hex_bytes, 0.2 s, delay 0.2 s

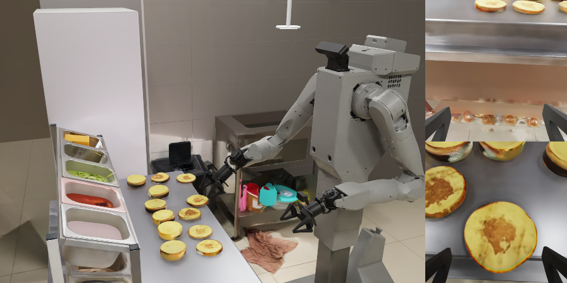R -30 845 1668, -72 63 -29, -37 1 93, 89. L 304 878 1444, -87 35 -34, -37 -2 93, 89. Base. Camera 895, 0 34 94, 100 0 0

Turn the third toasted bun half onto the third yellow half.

8B28579397DC7B57ED27C80080080080080080001E800800800
